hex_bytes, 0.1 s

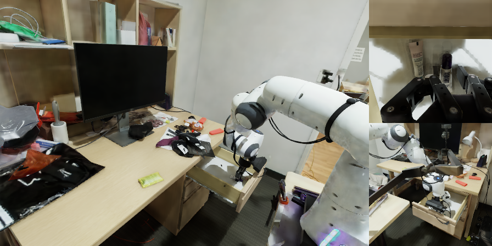R 420 781 961, -6 100 6, -61 1 -80, 36. Camera 590, 4 42 91, 99 -10 0

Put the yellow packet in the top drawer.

7F78017C6800800800975
